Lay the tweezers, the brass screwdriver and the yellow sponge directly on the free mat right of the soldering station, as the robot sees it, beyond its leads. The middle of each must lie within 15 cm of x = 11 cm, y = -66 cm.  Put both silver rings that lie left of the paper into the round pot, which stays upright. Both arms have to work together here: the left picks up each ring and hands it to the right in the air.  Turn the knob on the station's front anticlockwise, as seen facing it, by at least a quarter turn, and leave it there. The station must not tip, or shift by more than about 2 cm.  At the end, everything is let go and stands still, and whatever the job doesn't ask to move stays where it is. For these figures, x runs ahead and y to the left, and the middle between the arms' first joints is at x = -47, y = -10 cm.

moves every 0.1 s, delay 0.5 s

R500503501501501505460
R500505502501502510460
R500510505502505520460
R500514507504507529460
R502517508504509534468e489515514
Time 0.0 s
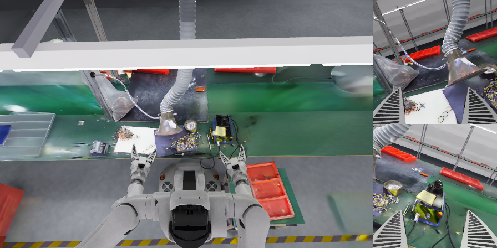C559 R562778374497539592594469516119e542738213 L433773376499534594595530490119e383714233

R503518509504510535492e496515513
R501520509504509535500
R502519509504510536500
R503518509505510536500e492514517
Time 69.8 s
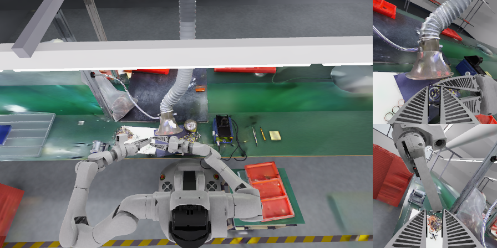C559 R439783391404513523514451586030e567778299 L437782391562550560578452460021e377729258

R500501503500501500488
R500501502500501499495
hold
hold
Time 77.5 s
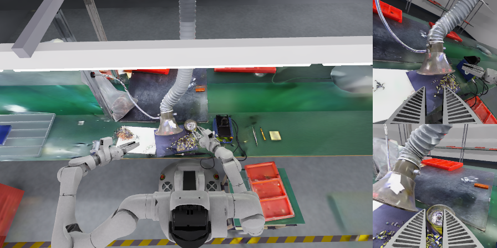C559 R509797420450540577584499554032e566779273 L420774382562550561578453460032e377721249

hold
hold
hold
hold
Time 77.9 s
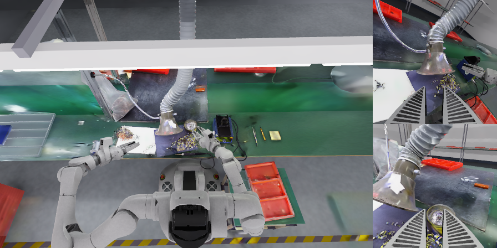C559 R509797420450540577584499554032e566779273 L420774382562550561578453460032e377721249

hold
hold
hold
hold
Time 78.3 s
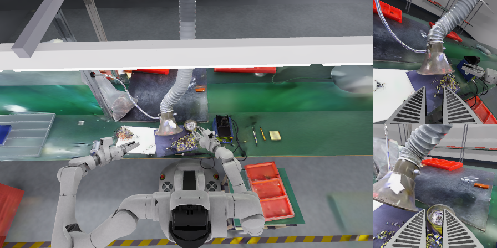C559 R509797420450540577584499554032e566779273 L420774382562550561578453460032e377721249

done
